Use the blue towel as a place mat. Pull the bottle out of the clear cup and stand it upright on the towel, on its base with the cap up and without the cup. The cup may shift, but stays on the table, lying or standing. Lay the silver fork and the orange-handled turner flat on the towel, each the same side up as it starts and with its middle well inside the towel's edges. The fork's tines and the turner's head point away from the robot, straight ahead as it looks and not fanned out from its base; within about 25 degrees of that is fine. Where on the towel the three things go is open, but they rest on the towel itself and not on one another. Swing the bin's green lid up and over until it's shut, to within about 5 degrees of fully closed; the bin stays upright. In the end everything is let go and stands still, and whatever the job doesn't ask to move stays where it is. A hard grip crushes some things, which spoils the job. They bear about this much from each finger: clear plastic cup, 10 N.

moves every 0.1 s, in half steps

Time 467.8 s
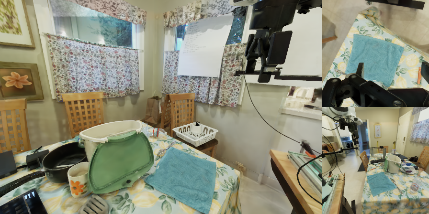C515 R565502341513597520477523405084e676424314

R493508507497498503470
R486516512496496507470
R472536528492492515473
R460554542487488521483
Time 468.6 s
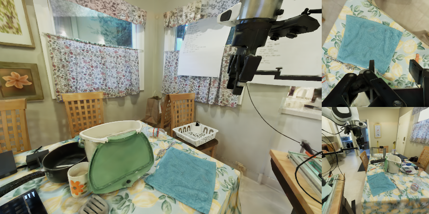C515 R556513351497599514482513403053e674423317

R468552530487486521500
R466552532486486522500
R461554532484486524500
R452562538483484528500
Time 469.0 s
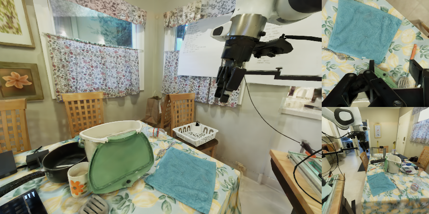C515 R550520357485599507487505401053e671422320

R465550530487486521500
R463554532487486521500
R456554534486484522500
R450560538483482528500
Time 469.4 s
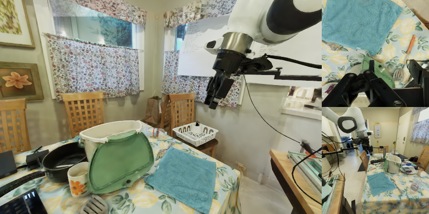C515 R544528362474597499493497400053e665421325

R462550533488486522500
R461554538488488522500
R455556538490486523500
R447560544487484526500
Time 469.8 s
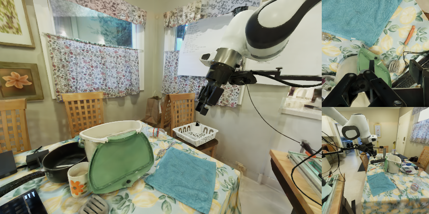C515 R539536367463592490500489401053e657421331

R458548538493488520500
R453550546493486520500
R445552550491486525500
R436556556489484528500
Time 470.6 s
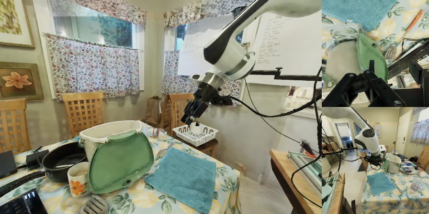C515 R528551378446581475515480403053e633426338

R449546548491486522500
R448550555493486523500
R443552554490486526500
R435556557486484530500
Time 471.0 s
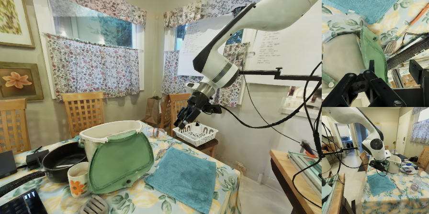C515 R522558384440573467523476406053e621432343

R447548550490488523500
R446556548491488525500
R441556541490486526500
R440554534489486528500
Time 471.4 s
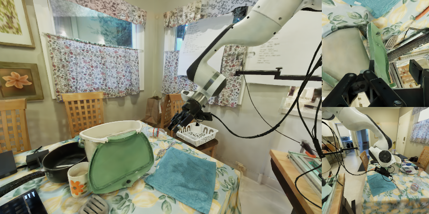C515 R516566390435564459532474409053e610441350

R449546532491488522500
R455544527493492520500
R458536516494492519500
R459528509495494517500
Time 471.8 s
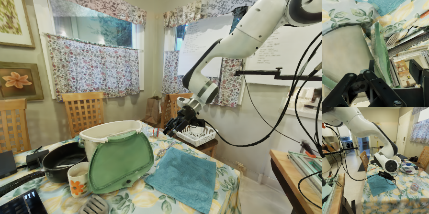C515 R511573393433558454538473411053e604450356

R465524506495494517500
R469518507495496514500
R475512507496496513500
R479510505496498513500
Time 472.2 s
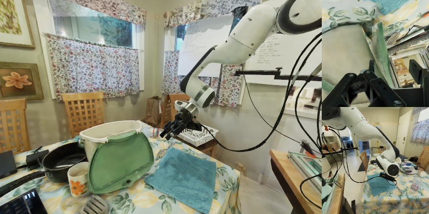C515 R508577393432555451541473413053e601454359

R479508503496498513500
R482510500498498511500
R483508501496498510500
R487502502498500509500
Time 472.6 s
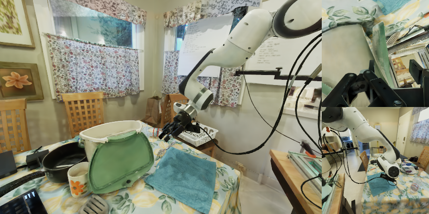C515 R506579393432553450542472414053e600457360

R489498503498500509500
R490494505498500509500
R492494503498500509500
R493494505499500507500
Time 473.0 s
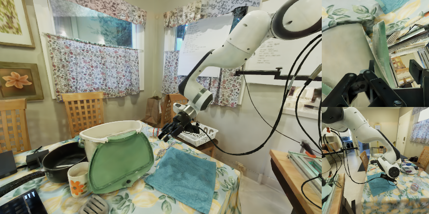C515 R506579393431552450542473414053e599458360

R496496504499500507500
R497498503
hold
hold
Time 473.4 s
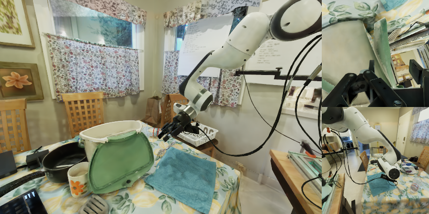C515 R505578393430550449543473414053e600458362

hold
hold
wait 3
R494506495
R487510491
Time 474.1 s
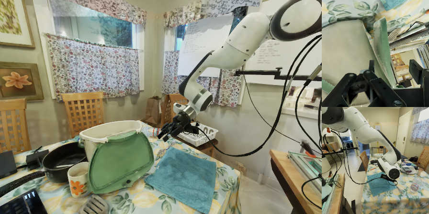C515 R505578393430550449543473414053e599459362

R468524476
R450538466
R435552458
R428562457504502496500
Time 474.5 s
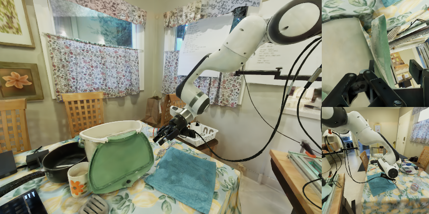C515 R499581388429548448544472415053e597462361

R436558464504502496500
R440556465500504494500
R444552463495508493500
R463542464484514491500
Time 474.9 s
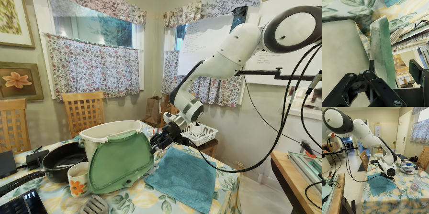C515 R490588380429547448543471415053e592468360

R479532460474518487500
R502518459464520484500
R518504459457524483500
R530490457451524483500
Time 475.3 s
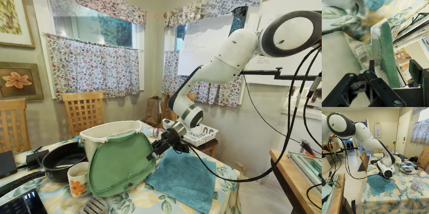C515 R488592374426542447534455417053e591470360

R540480455447524482500
R544468454444522482500
R546458452444520482500
R546450452444520482500
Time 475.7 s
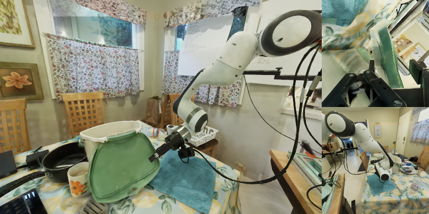C515 R492590369423533445522433429053e593469362

R546446452444518482500
R544440454442516480500
R543436455441516482500
R540434458441514482500
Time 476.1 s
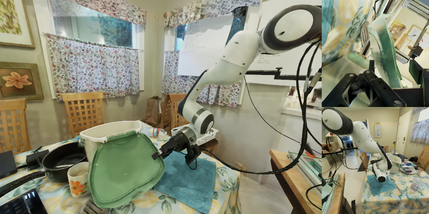C515 R496585364421524443512415448053e596466364

R539432460439514481500
R536428463441512479500
R534426466441510479500
R531422469442508478500
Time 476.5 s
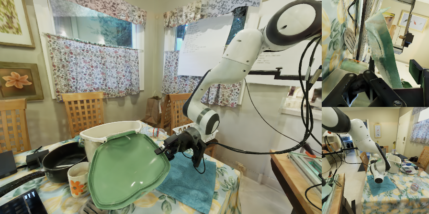C515 R499578359420514442503404473053e599463366

R528420472441508476500
R526418475443506473500
R524416479443506471500
R520416483444506466500
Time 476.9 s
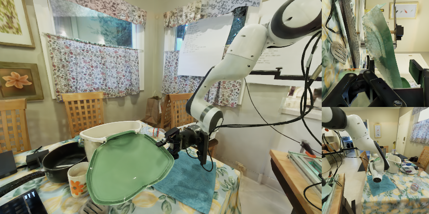C515 R501570357419508442491400499053e602459366

R519414485446506465500
R516412491447504463500
R514412494448504462500
R513416498448504462500
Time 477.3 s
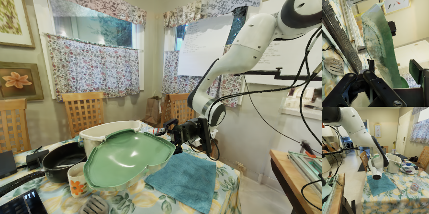C515 R501560357419505442477406524053e606453364

R510420501448504459500
R509426505450504457500
R506430508450502457500
R504434514450502457500
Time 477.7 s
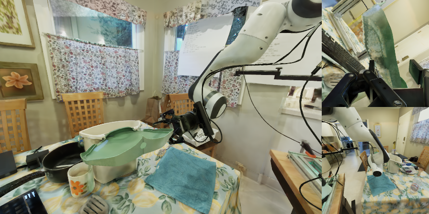C515 R499550359418503442464419546053e610448362

R502438515451502456500
R500444518451500456500
R497448521452500457500
R490450526452500457500
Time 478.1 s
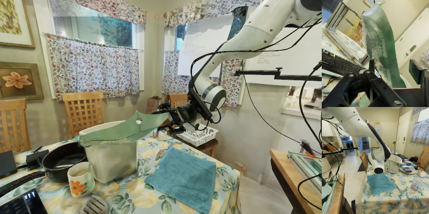C515 R497542363418503443453440565053e613444361

R486454530452500457500
R481460534451498456500
R478464537451498456500
R474472541451498456500
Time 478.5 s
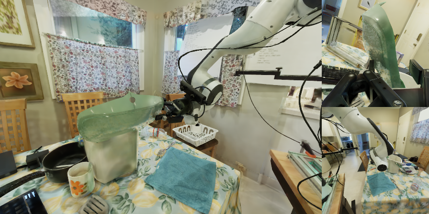C515 R494536367418502443446462575053e614443361

R473476543451500456500
R468486544451500456500
R466492544451498456500
R466502544451498456500
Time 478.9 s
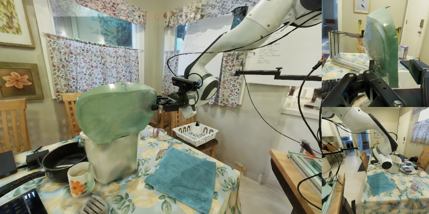C515 R490530375418502443443493582053e614444362

R464508546450498457500
R464514546450498457500
R464520546450498457500
R467524543450498457500
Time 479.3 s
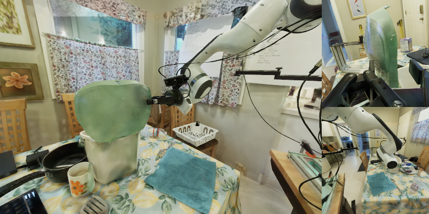C515 R485529382418502443445523580053e612448365

R467526540451498456500
R469530537451498456500
R471532536452498457500
R471536536452498457500
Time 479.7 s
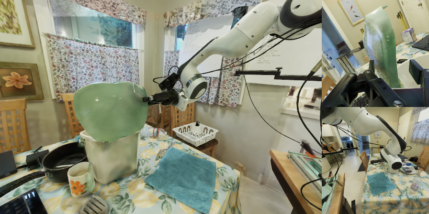C515 R481531388418501443451550572053e609453369

R471538536450498457500
R471542533450498457500
R471544533450498457500
R473546530450496457500
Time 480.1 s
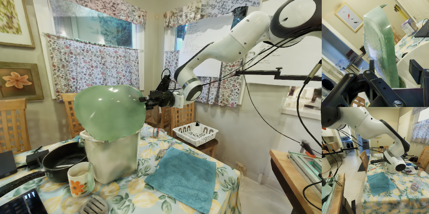C515 R477534393417501444462573557053e606459372

R473546530451496459500
R477548528451496459500
R480548528451496459500
R484550526451496459500
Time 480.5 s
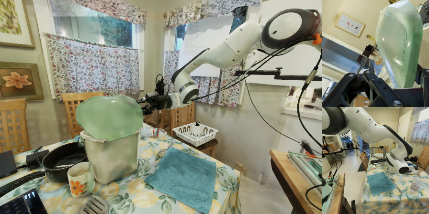C515 R474540398417501444476589538054e604466375

R487550526451496459500
R489550525451496459500
R491550522450496460500
R504546525453496463500
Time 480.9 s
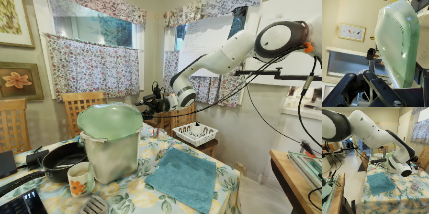C515 R473546402417502444492598516054e602473378

R517544529458494465500
R540532539469494475500
R556522542478494480500
R557512538484494485500
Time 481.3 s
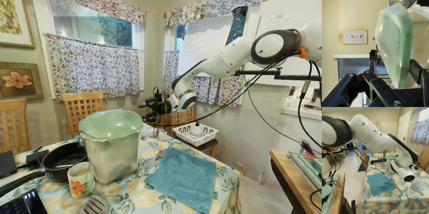C515 R477550409417501445501600501054e604477381

R555508531489494488500
R549506520494492489500
R543510509497492489500
R537512501497492489500
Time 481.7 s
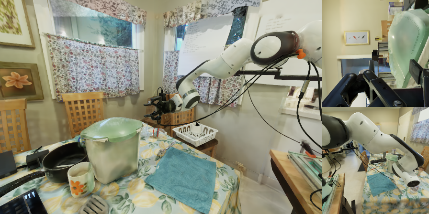C515 R483550415417500445501600499054e607477384

R534512495497492489500
R531512493497492489500
R531512493497492489500
R532512494497492489500
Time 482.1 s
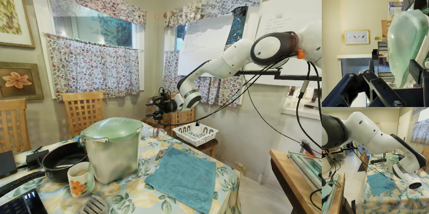C515 R485550417417500444501600499054e608477385

R532512494497492489500
R531512493497494489500
R526512489497494489500
R522512485497494489500
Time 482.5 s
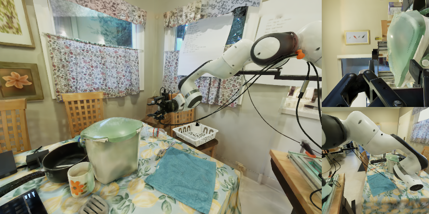C515 R487550418417500445501600499054e608477386

R519510482497492489500
R517510481497492489500
R517510481497492489500
R513508485498494490500
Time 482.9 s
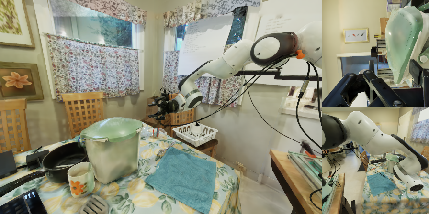C515 R488550417418501443503600498054e608477386

R509504490498498493500
R507500493
R503496494
R501496496
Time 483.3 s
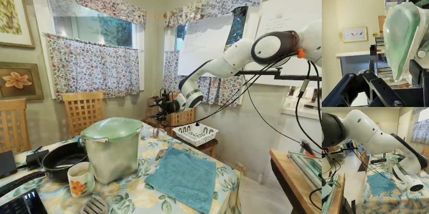C515 R489551416419503442506600497054e609476386

hold
hold
R496504502
R497504503
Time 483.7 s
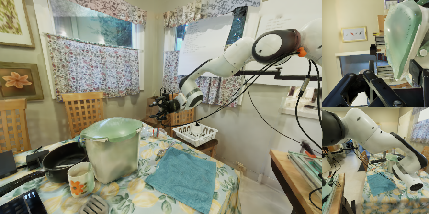C515 R490550416419503442506600497054e609475385

R497504503
R496504504
R496504504
R496504504
R501504501506498503490
R507504498509496505490
R521506489518492510493
R534506483526488516500
